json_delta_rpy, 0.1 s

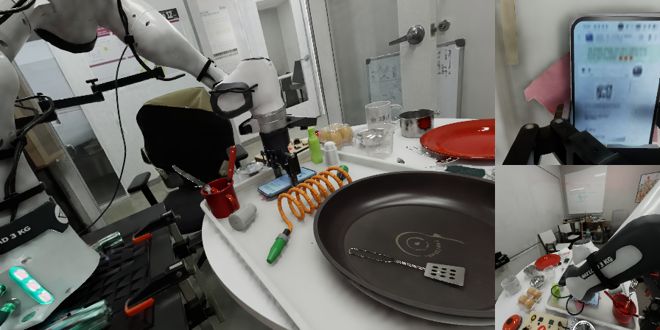R 534 94 16, 1 1 -100, -1 -100 -1, 79. Camera 237 -474 333, 31 89 -34, 87 -41 -28

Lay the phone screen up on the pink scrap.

{"arm": {"position": {"x": 0.7, "y": 1.0, "z": 1.2}, "rotation": {"roll": 0.1, "pitch": -0.3, "yaw": 0.1}, "grip": 0.49}}
